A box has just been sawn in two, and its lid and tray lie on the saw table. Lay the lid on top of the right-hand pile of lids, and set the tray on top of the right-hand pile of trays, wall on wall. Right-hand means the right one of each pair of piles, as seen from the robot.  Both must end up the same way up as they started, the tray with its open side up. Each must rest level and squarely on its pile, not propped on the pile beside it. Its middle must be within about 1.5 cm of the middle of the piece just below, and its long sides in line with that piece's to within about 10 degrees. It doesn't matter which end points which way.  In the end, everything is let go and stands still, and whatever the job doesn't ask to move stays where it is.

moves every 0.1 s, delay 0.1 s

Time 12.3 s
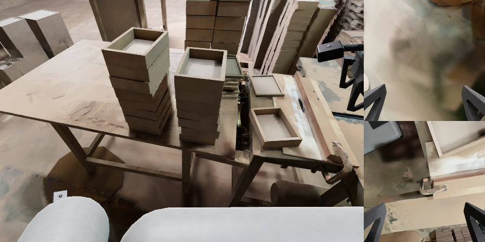C546 R600568335501600501538499593089e614503249 L398673289450585514583542537089e465608219

B520500506
B520500506
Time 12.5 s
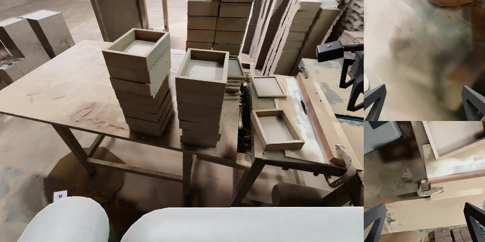C546 R600568335501600501538499593089e614503249 L398673289450585514583542537089e465608219

B520500506
B519501506
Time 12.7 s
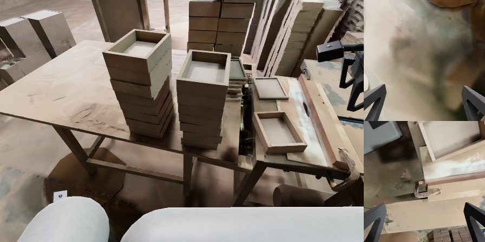C546 R600568335501600501538499593089e614503249 L398673289450585514583542537089e465608219

B519501506
B519501506
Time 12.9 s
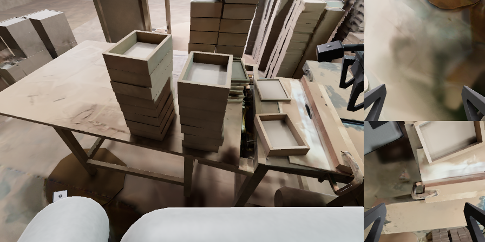C546 R600568335501600501538499593089e614503249 L398673289450585514583542537089e465608219

B519501506
B519500506
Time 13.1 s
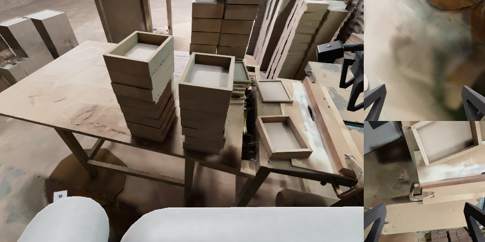C546 R600568335501600501538499593089e614503249 L398673289450585514583542537089e465608219

B519500506
B519500506
